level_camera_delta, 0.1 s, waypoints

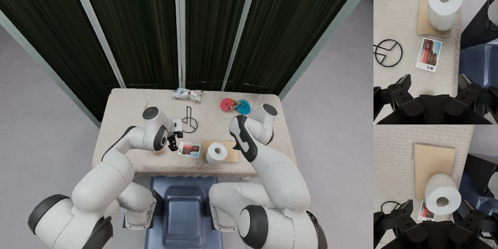R 261 971 408, -27 96 -3, 6 -1 -100, 85. L -59 958 401, 27 96 3, 6 1 -100, 85. Camera 1200, 0 88 47, 100 0 0

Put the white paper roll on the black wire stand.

R505520500500497508500 L540520490500497492500
